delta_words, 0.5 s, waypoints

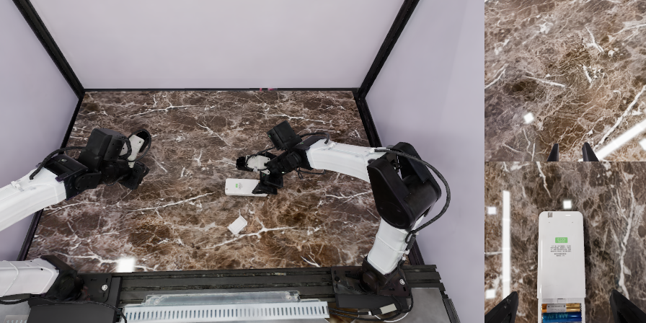R 61 780 413, -56 83 3, 3 -2 100, 78. L -268 702 401, 27 81 51, 88 0 -47, 21. Camera 838, 2 85 53, 100 -2 0

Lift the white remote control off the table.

R left 14 down 42 near 1 tipnear 1 tipleft 1 open 1 L right 0 tipaway 0 close 1
